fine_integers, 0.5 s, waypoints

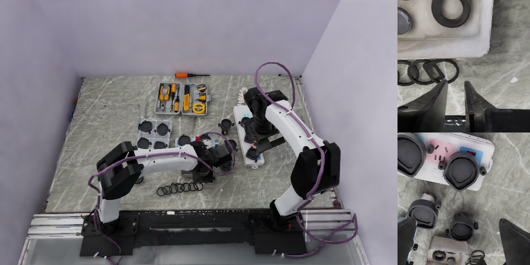R 267 -235 139, 6 -24 -97, -95 -32 2, 88. L 154 -35 47, 28 -2 -96, 2 -100 3, 18. Camera -185 -1 953, 52 -2 -85, -2 -100 1
26727,-23469,13915,24064,-17314,2907,8757,15391,-3511,4679,30820,410,4363,1788

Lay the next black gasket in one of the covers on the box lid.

26727,-23469,13915,24040,-17328,2908,8802,14674,-3252,4369,31285,490,3984,1674
